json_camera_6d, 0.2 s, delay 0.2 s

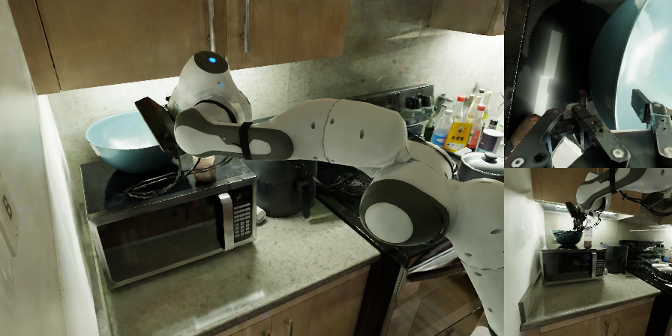R -237 -66 959, -45 43 78, -54 -83 14, 56. Camera 827, 0 -87 -50
{"arm": {"position": [-0.237, -0.066, 0.959], "rotation": [-0.706, 0.359, -0.610, -0.543, -0.828, 0.142], "gripper": 0.056}}

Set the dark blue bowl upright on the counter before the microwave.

{"arm": {"position": [-0.251, -0.059, 0.979], "rotation": [-0.704, 0.350, -0.618, -0.535, -0.833, 0.139], "gripper": 0.056}}
